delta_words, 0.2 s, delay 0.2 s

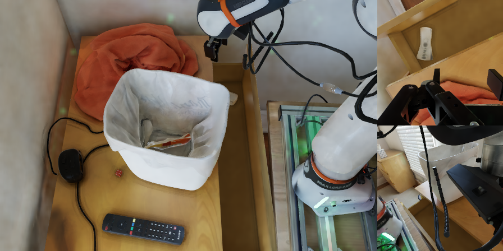R 90 863 766, 8 100 3, -44 7 -90, 64. Camera 1022, 0 86 51, 100 0 0

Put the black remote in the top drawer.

R left 40 up 105 near 72 tipaway 1 ccw 2 close 1
